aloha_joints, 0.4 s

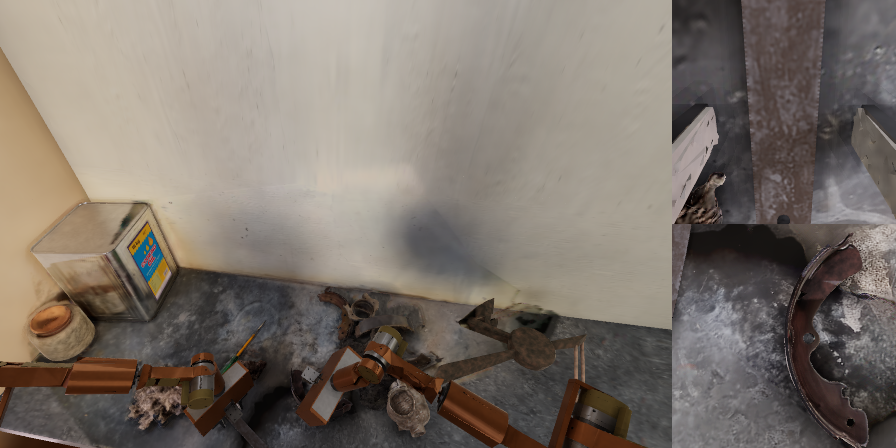R joints 129 -100 -132 -70 28 64 -2, 418 66 157, 24 43 -87, 87 -49 0, 84. L joints 56 74 -11 -75 -43 59 54, 412 290 17, 0 -1 -100, -79 61 -1, 48. Base. Camera 75 1 963, 77 1 -63, 2 -100 0
[0.977, 1.296, -0.191, -1.309, -0.743, 1.027, 0.946, 0.57, 2.250, -1.742, -2.312, -1.221, 0.482, 1.125, -0.034, 1.00, 0.000, 0.000, 0.000]

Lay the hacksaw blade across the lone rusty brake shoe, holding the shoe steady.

[0.978, 1.303, -0.188, -1.292, -0.743, 1.016, 0.951, 0.55, 2.250, -1.742, -2.312, -1.221, 0.482, 1.125, -0.034, 1.00, 0.000, 0.000, 0.000]
